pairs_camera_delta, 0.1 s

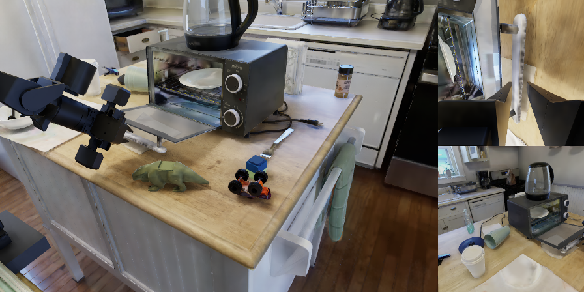R -223 -26 704, 46 25 85, -37 93 -7, 20. Camera 405, -4 -85 -53

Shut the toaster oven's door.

position x=+5 y=+4 z=+10 rotation rx=-0.1 ry=+0.0 rz=+0.1 grip=+1
